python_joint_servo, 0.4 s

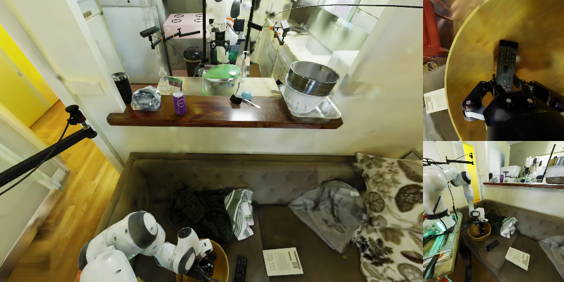R joints 63 76 -17 -125 45 168 -3, 269 54 -227, -17 -47 -86, -26 87 -43, 47. Camera 225 -2 967, 56 35 -75, 53 -85 0
arm.servo_j([1.099, 1.326, -0.303, -2.186, 0.779, 2.932, -0.055])
arm.gripper.move(0.047)

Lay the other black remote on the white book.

arm.servo_j([1.203, 1.106, -0.382, -2.372, 0.764, 2.868, -0.053])
arm.gripper.move(0.007)
